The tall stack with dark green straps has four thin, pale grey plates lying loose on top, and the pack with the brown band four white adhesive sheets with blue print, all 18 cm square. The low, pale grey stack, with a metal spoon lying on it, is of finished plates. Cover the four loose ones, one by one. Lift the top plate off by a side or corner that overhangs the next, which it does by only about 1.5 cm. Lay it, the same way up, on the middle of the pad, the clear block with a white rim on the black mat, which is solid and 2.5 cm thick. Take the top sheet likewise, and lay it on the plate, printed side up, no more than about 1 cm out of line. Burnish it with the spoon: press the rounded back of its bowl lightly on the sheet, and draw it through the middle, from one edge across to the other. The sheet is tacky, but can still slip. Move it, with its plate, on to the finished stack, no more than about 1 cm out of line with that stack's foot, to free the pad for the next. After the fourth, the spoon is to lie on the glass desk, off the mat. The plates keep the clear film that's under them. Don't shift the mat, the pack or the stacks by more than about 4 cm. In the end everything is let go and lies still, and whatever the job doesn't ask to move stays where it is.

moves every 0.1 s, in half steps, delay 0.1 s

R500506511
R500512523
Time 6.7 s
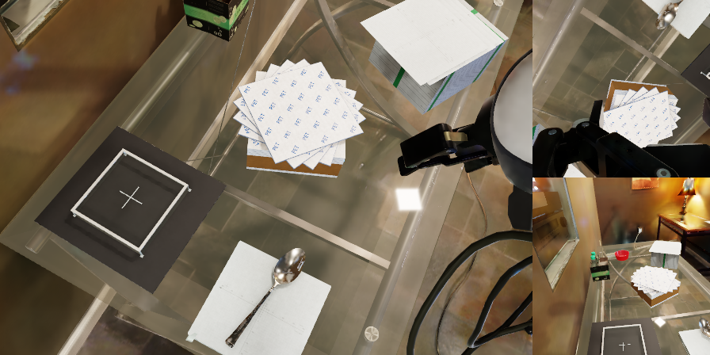C563 R558619317477596516404480483089e560533189

R501528555502498493500
R502540587504498488500
R501552613507494472472
R505560628508492459472
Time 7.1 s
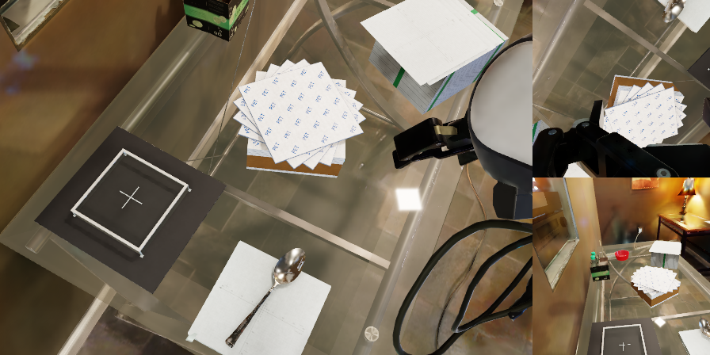C563 R558624324481597518403485482087e559531197

R504560633510492447460
R503558629513492442460
R507552623514492439460
R512548617516492439469
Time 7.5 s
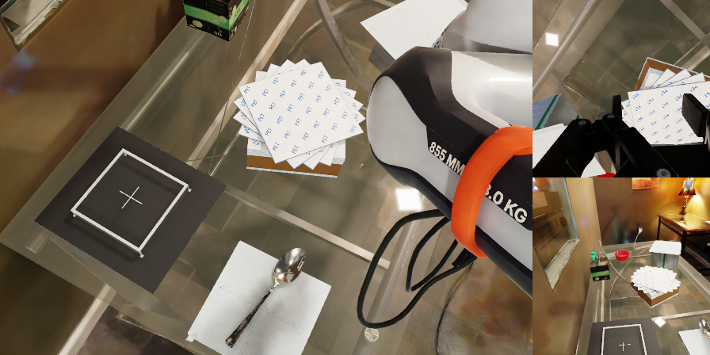C563 R558633341509597524404515475049e555528214

R514544612518494438478
R514540612518494438488
R510540614518494440500
R506540615518492440500
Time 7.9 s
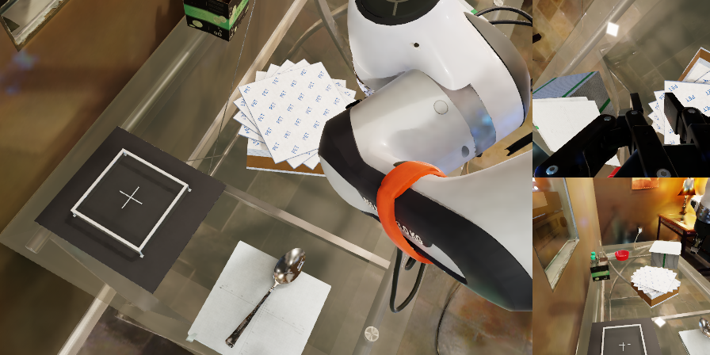C563 R559639353535588531414544473027e552529228

R509540616518494440500
R507538617520494439500
R503540623520494439500
R496542627520494439500
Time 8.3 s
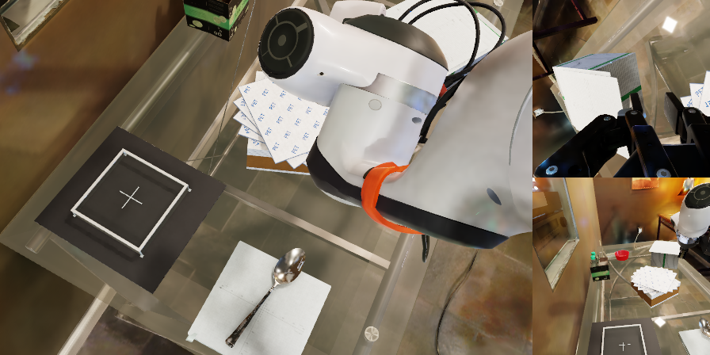C563 R560646367559570541435571473028e549534246

R493544631520494444500
R494546632519494448500
R500546628516496458500
R508544621515498465500
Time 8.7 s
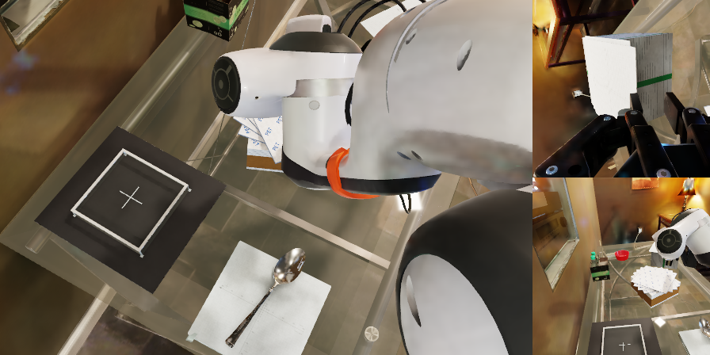C563 R559653382573548548459588476028e545545264

R517534604512500474500
R523526592511500483500
R521512569509500490500
R521502550508500493500
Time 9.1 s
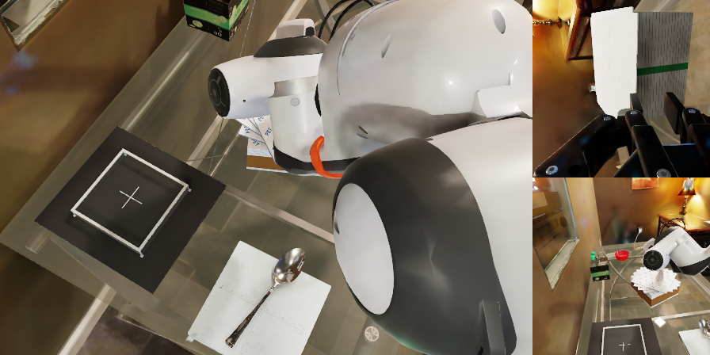C563 R562661396578537551470593478028e541557277

R513494534507500495500
R506490521505500496500
R502488516
R503488514
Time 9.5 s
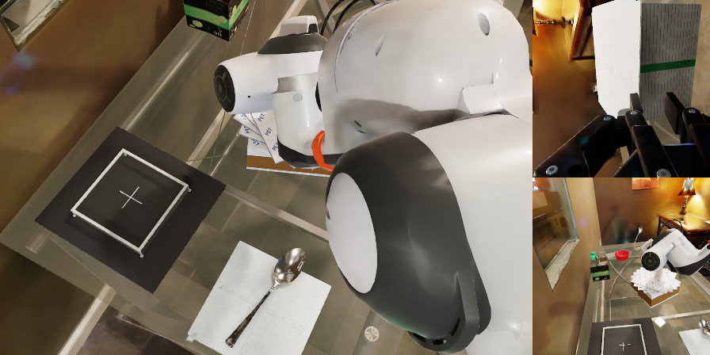C563 R563662398578536551470593479028e541560279

R502490512
R502490512
R502492510
R502494506
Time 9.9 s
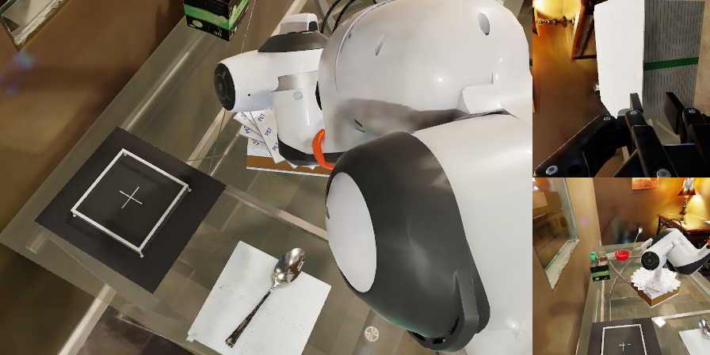C563 R563661399578536551471593480028e541560279

R501496502
hold
hold
hold
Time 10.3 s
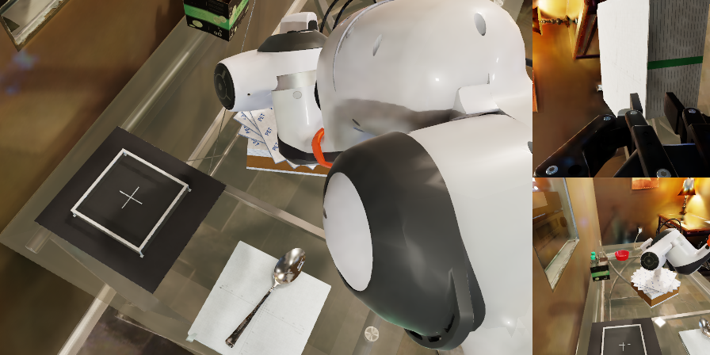C563 R564661400579534551472594481028e541560280

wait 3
R511504507
R523506515
R534512524
R540518528
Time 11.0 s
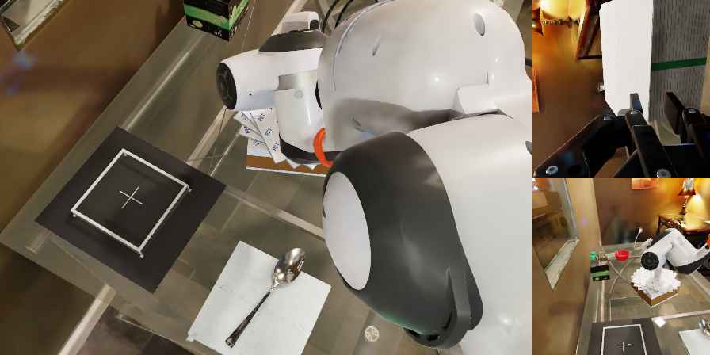C563 R565660400579533551473594481028e541561280

R536522529
R531524527498498507500
R519522523498498507500
R511518517498498507500
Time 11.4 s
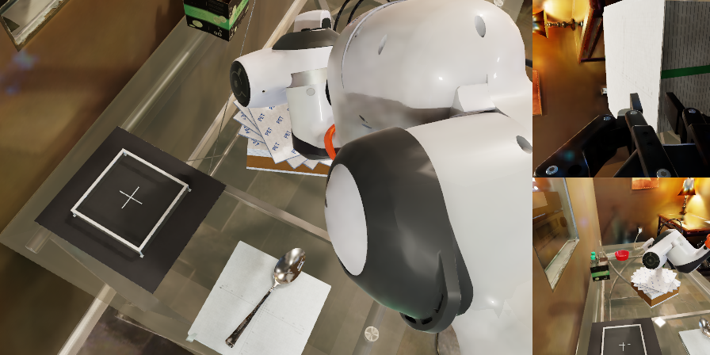C563 R572662404580532550474595482028e542563282

R503514514498496505500
R500512511498496505500
R501510508498496505500
R500510506498496505500
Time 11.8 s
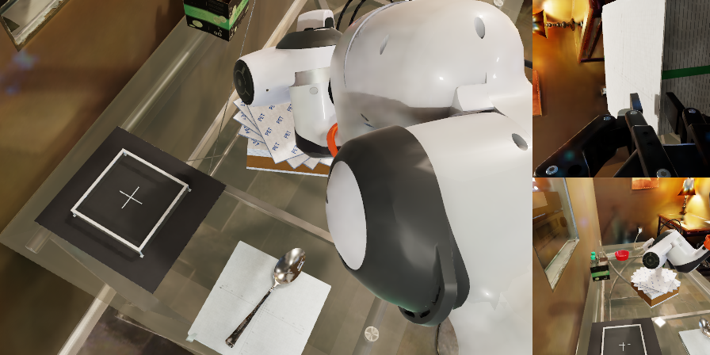C563 R572662404580532551474595482028e542564283

R500510506498498507500
R501508504
R501506504499498503484
R500504500499500503484
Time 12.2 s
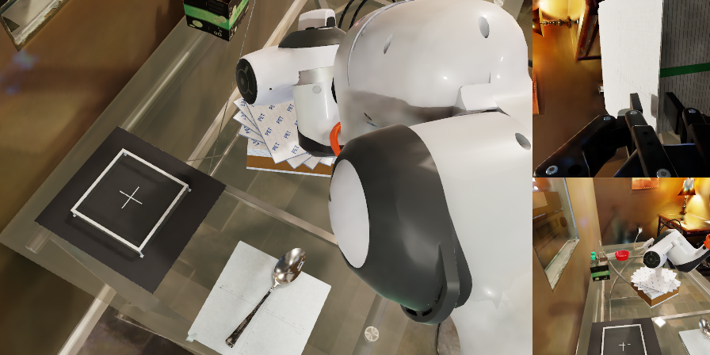C563 R572663405579534551472594482027e543564283

R497502499498500501486
hold
hold
hold
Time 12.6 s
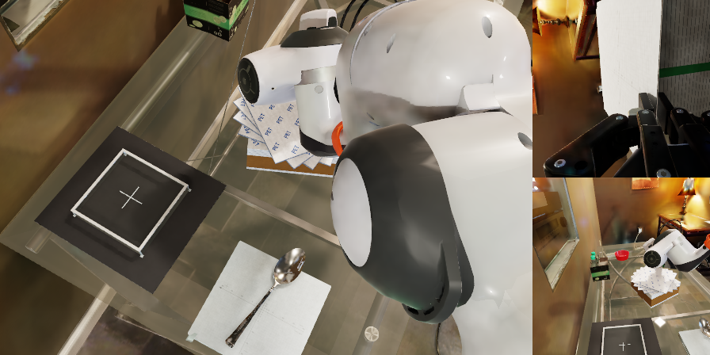C563 R572664405579534551471594481012e543564283

hold
hold
hold
hold
hold
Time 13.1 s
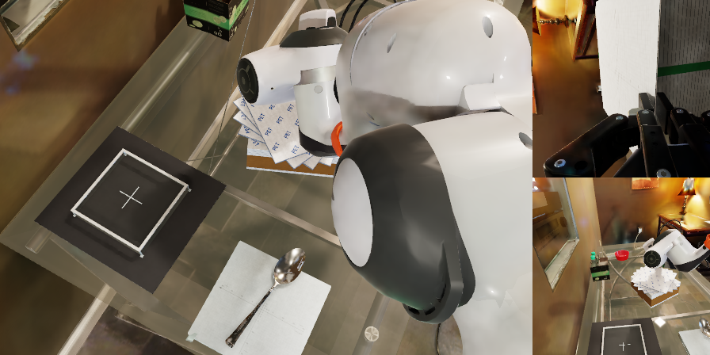C563 R572664405578534552471594481012e543564283

R502496499500500500488
R502494499500500500488
R501494497500500500490
R501494497500500500491
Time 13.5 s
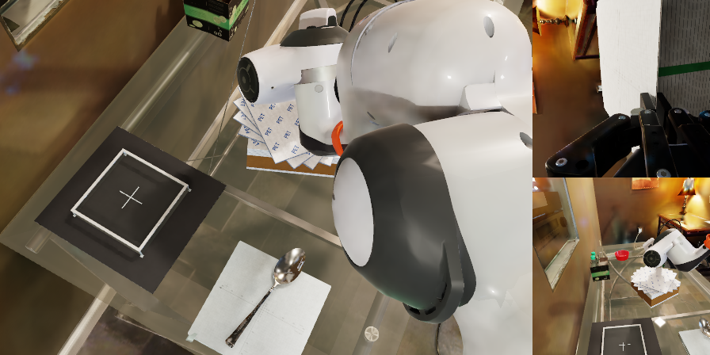C563 R572663406579534552471594481008e543564283

R500482496501500497491
R501470497503500497491
R503460497
R503452497504500494491
R504448494504500492492
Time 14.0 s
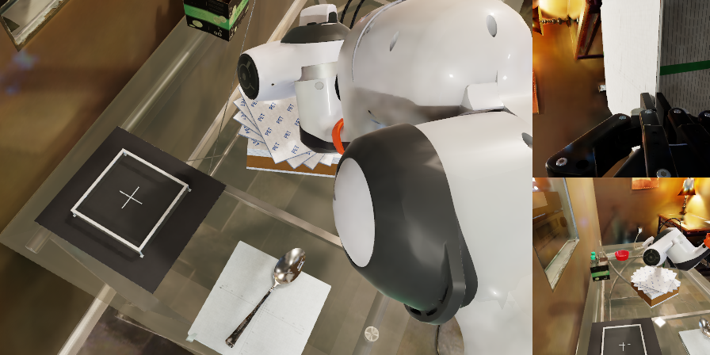C563 R572661406579533552472594482008e543564282

R506448493504500492492
R506448493505500492493
R508450493505500492494
R505448492504500492494
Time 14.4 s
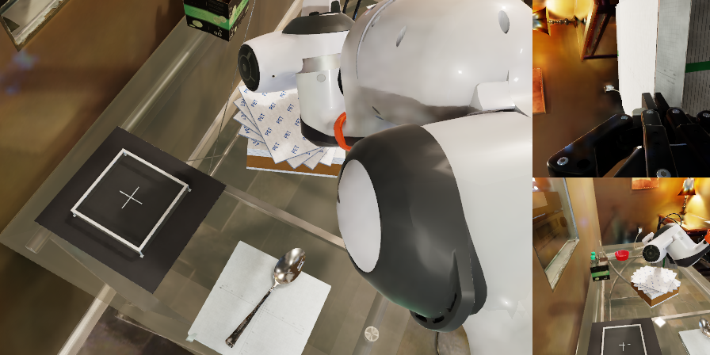C563 R573655407580531552474595483005e544562281

R503448490504500492494
R500448489502498495495
R500450487
R501460485
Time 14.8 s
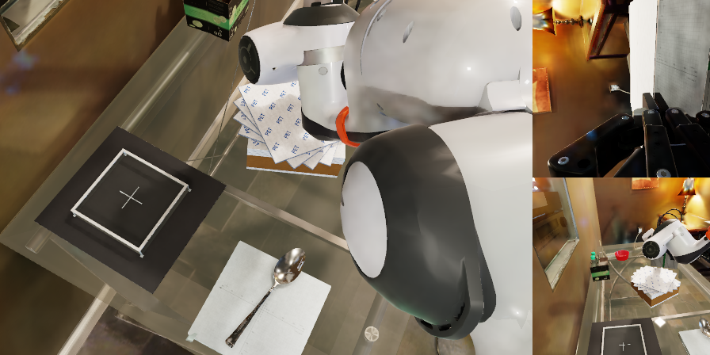C563 R574649408580529552475596484004e544560280

R500470483
R501480480
R501486480
R501488480
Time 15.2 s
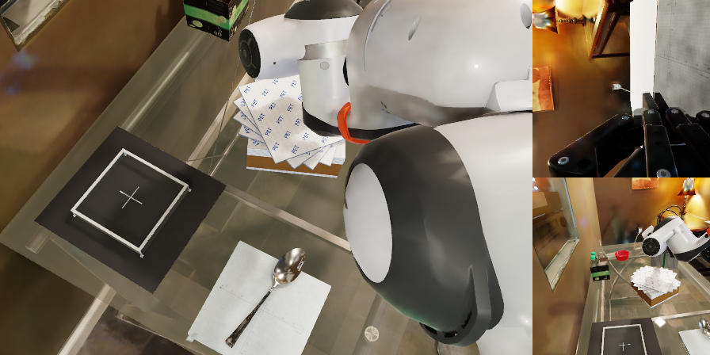C563 R574647409580529553476596485004e544559279

R501488480
R500486483
R500488487
R499492492
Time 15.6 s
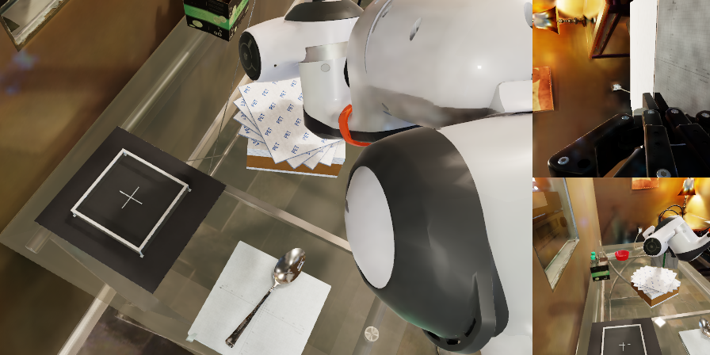C563 R574646407580528553477596484004e544558278

R499498496
hold
R499504503
R500504504
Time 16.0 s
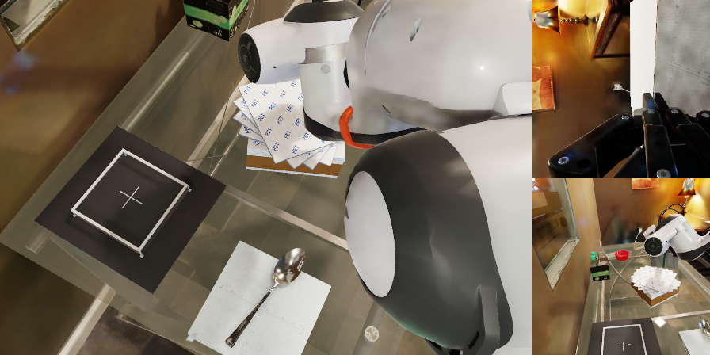C563 R574645406580528553477596484004e543556277

R500504504
R500504504
R500504504
R500504504
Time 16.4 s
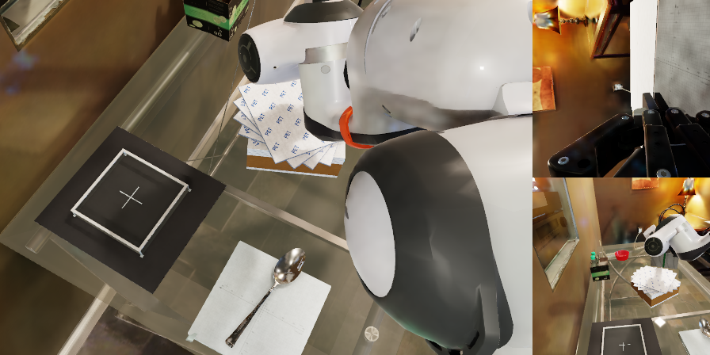C563 R574645406580528553477596484004e543556277

R500504504
R500504504
R500504504
R500504504
R500502504
R500502504
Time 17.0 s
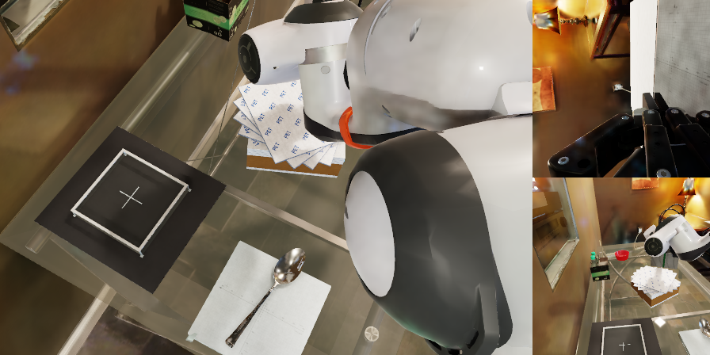C563 R574645406580528553477596485004e543557277

R500500504
R500498506
R500498504
R500498504
hold
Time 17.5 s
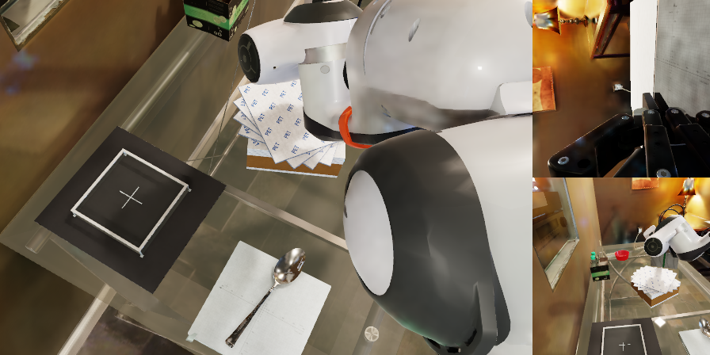C563 R574645406580528553477596485004e543557277

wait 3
R499502498e503502501
R496506495497500499496e514502503
R493510492495500498496e532502505
R490506489e551502506
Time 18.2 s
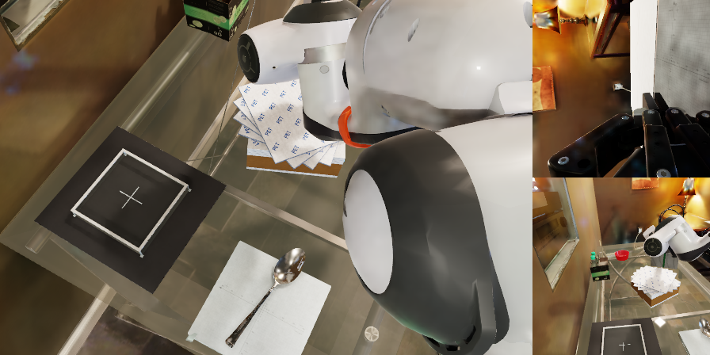C563 R573646406580528553477596485004e545557278

R491496486e568500505
R493478488e576496497
R496460489498500501496e576492491
R498450488e566488488
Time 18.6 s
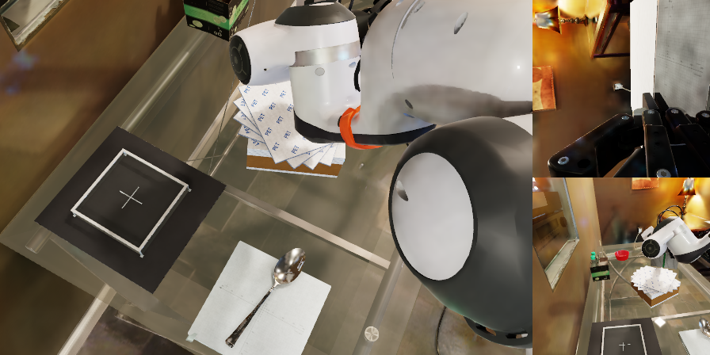C563 R570645406580528553476596485004e552558279

R500456487e550488486
R501472487e530490489
R499486485
R499492485496500495496
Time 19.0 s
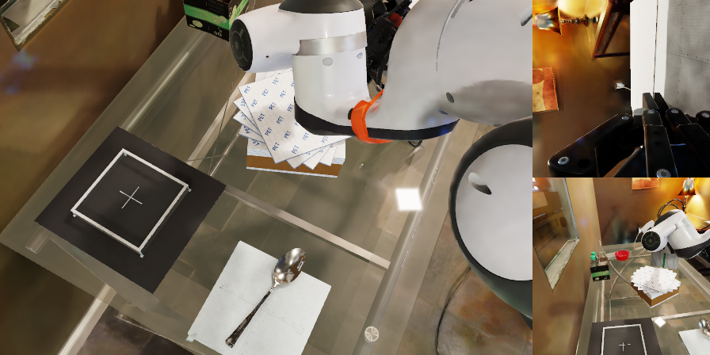C563 R571640406580529553475596486004e558557278

R499494485496500495496
R500494487
R500494487
R500494489
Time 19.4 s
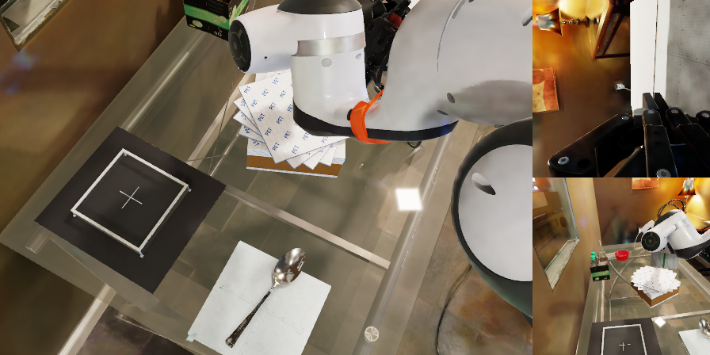C563 R570640406580528552476596486004e559557278

R502494493
R502494495
R501496497
R501496497
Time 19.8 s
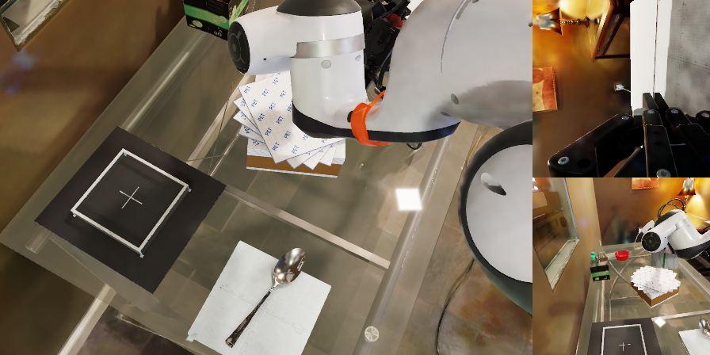C563 R570640405581528552477596485004e559557278

R499496498
R499494498
R499494498
R499496498
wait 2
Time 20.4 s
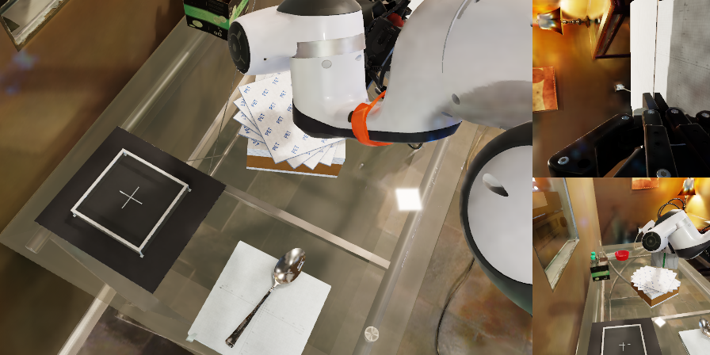C563 R570639405581528552477596485004e559557277

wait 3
R490494497
R483488494
R446488482
R415490467500498500496
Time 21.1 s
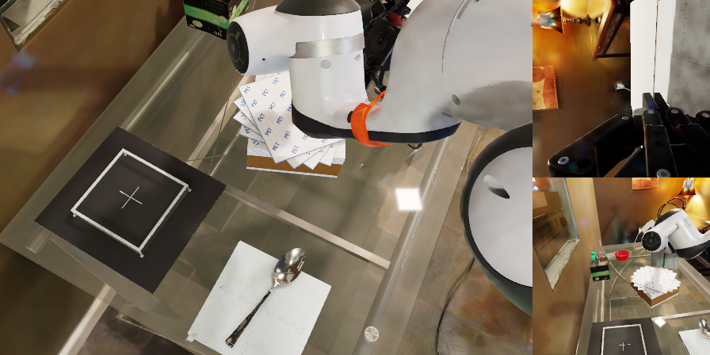C563 R568638404580527553477596485004e558556277

R377498450500496500496
R354506439499494503496
R343512433501492502496
R344514430501492504496
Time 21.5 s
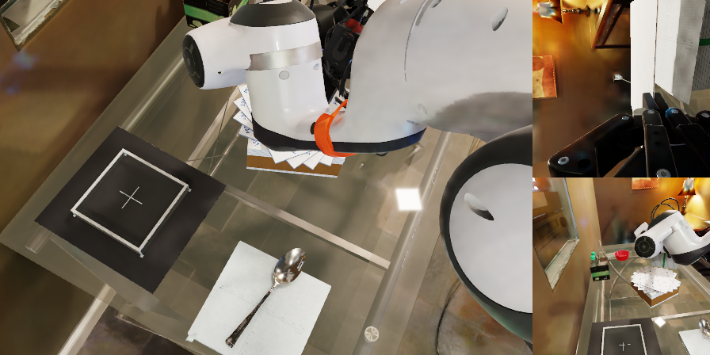C563 R547638398577528557479596482004e553555276

R348518430501492504496
R353520431501490504496
R353522433502490506496
R353526433502490506496
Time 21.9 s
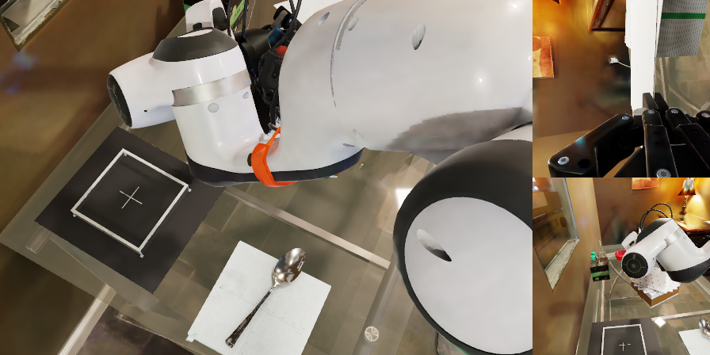C563 R526640389573528562481596480004e545554275

R355530430502488506496
R353536431502488506496
R354544428500488506496
R355550426500488506496
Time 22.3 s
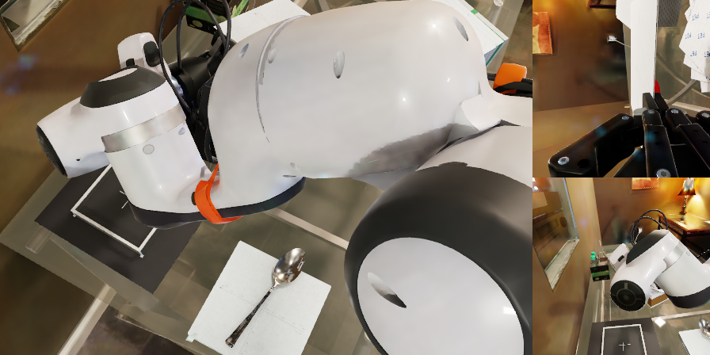C563 R499642377565527571483596479004e536555274

R360554422498488507496
R363558419498490507496
R367562413498490507496
R372566407498490507496
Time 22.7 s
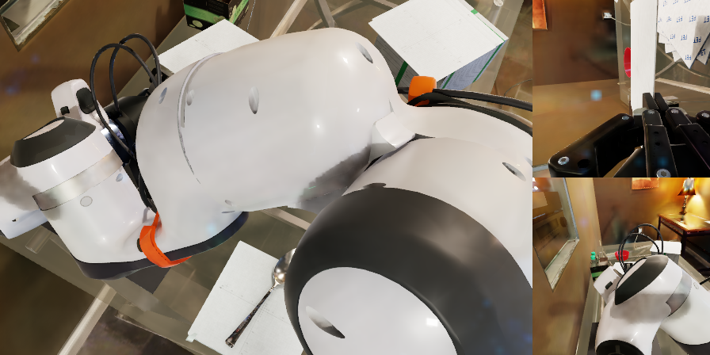C563 R480646366558528577485596477004e529558274

R378574400498492507496
R383578396498492505496
R392586393500494504496
R396590391500496504496
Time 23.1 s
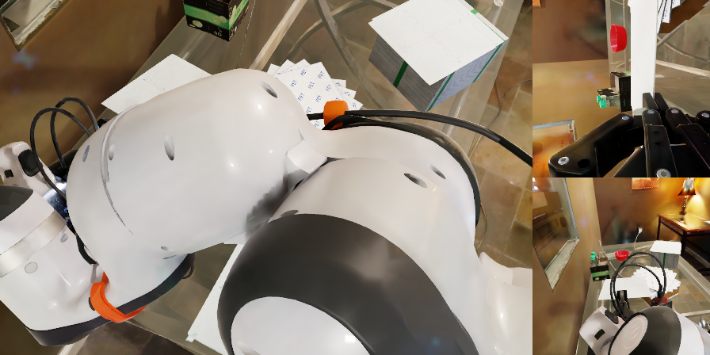C563 R459655348550528582487596475004e518563273

R405596394498498505496
R413600398498500505496
R429598413498504505496
R442598425500506504496
